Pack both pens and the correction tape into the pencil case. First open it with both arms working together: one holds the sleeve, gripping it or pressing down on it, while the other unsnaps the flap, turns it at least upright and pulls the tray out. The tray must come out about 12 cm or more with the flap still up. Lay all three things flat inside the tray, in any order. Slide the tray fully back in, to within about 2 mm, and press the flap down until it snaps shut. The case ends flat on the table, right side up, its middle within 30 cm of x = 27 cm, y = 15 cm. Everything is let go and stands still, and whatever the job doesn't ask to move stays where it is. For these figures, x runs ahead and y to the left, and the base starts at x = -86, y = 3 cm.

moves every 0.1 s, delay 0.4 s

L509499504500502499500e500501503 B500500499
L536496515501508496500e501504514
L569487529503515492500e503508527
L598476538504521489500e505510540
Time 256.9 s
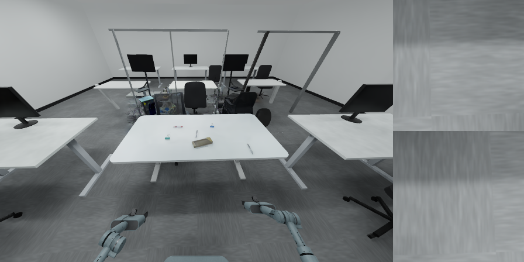C538 R595734328497587549600502501088e603652203 L397738309501586551600499501088e390649186 E500538

L620464540505527488500e506510551
L634450534508533488500e507508559
L640438522510537488500e508504563
L637432505511539489500e509500566
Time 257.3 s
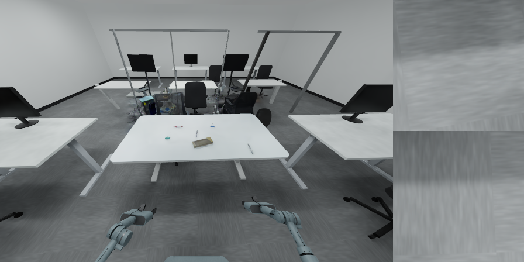C538 R595734328497587549600502501088e603652203 L424732320521583552597489479088e391651196 E500538

L627429488513540490500e509495566
L611433472514539492500e509490563
L592441461513537495500e510487559
L571452456512533496500e510485552
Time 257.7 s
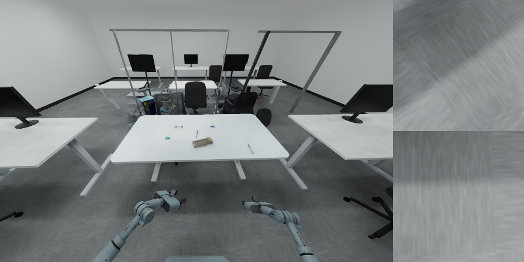C538 R595734328497587549600502501088e603652203 L484707330561569540568480429088e394652221 E500538

L551464459510527497500e507486542
L533477466507520499500e506488531
L517488480504512499500e503492518
L505498493501504500500e500497507
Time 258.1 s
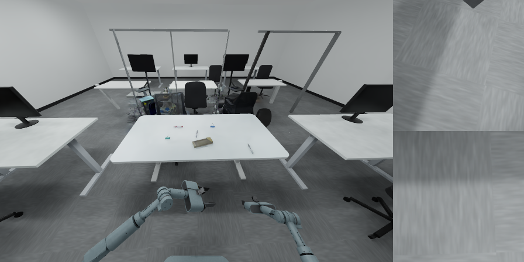C538 R595734328497587549600502501088e603652203 L526680314582556511517494402088e398649244 E500538

L500503499
L500502499
L499502500
L499503500
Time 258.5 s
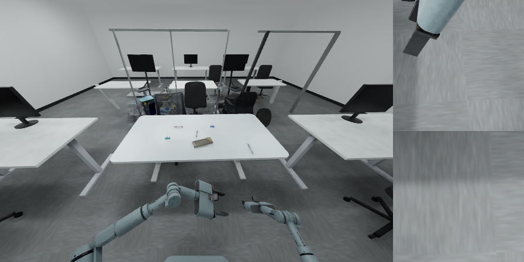C538 R595734328497587549600502501088e603652203 L536673304584554499498500400088e400645254 E500538

L500502500
hold
R499499500e500500501
R496495502498499501500e500501505
R491491504497498501500e500501510
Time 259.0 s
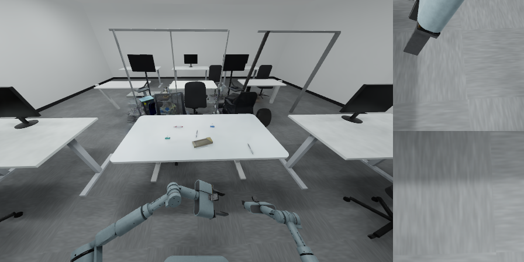C538 R595734328497587549600502501088e603652203 L536674304584555498498500400088e400645255 E500538

R488485506496498502500e501501513
R485479506495497503500e501501518
R483474507495496502500e501501521
R481471504493495502500e501501524
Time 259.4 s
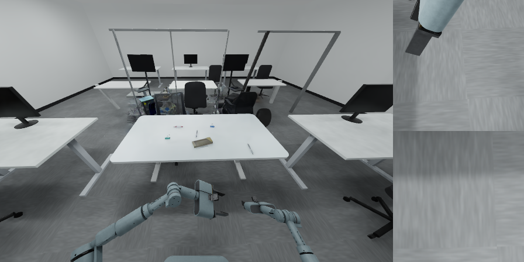C538 R593733329496588547600503503088e603652205 L536674304584555498498500400088e400645255 E500538

R480466502492494502500e502500527
R481462501492493502500e502499529
R482460497492493502500e501498529
R484458494492493501500e501497529
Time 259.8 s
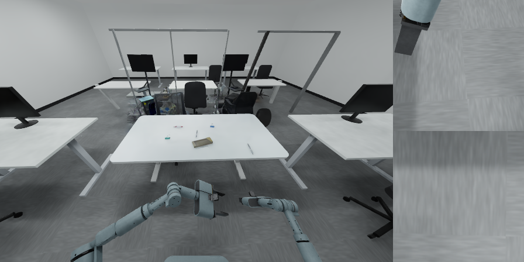C538 R585723329490593536599508508088e603652214 L536674304584555498498500400088e400645255 E500538

R486458490492493500500e502496529
R489458487492492499500e502495529
R492458485492492498500e502494529
R494460484493493498500e501494527
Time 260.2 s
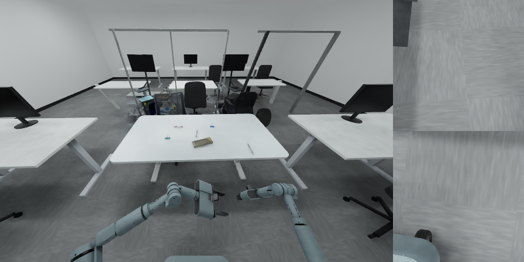C538 R577706327484596521598512517088e604651226 L536674304584555498498500400088e400645255 E500538

R497463484494494498500e501494524
R499467484494494498500e501494522
R501472485495495498500e501494519
R501477488496496498500e501495515
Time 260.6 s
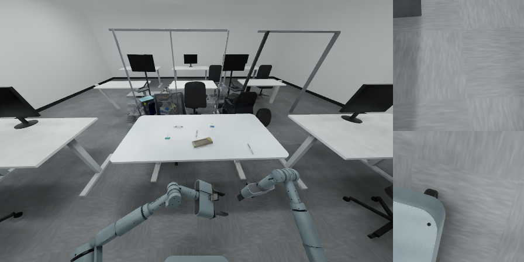C538 R573688319485599506595513527088e605649238 L536674304584555498498500400088e400645255 E500538

R501484491497497498500e501496512
R501491495e501498506
R501497499e500499502
hold
